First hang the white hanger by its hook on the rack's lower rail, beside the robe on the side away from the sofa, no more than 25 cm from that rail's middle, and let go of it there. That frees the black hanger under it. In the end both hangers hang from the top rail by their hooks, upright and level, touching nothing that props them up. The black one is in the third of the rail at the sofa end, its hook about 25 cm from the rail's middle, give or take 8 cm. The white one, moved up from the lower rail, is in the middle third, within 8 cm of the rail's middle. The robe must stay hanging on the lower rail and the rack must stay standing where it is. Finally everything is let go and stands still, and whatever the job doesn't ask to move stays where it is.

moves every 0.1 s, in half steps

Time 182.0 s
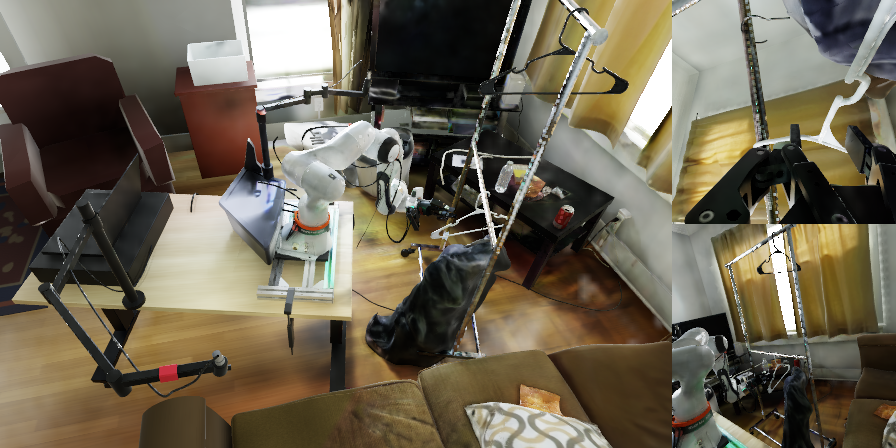C544 R636816587576471442543590511037e540730594

R545510474
R535510484
R529508490
R525506491
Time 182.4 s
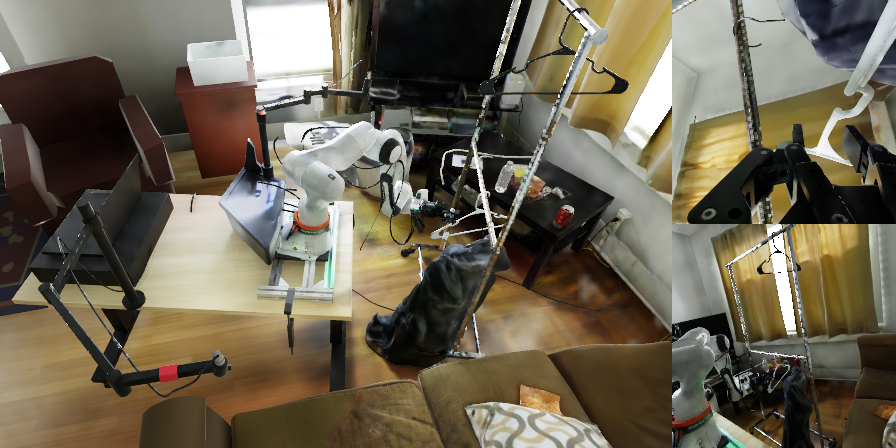C544 R640816584576471442543590511035e541730592

R525506491
R527504490
R528504488
R528502488
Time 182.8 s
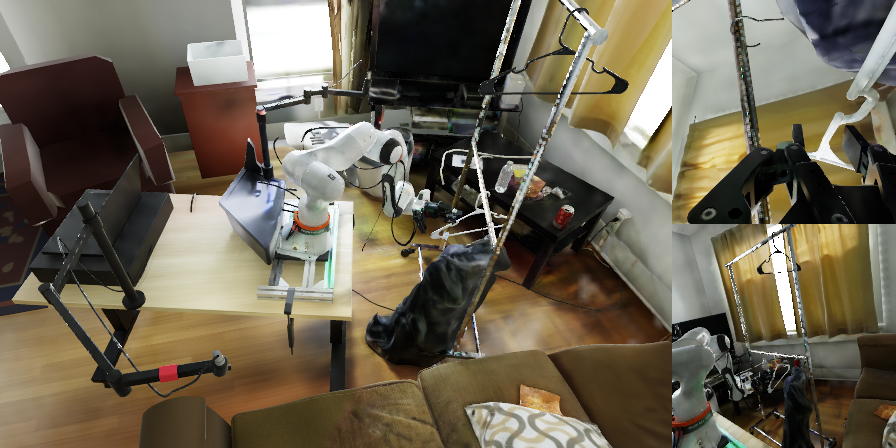C544 R642816583576471442543590511035e542730592

R522504491
R518504495
R514506500
R513506501
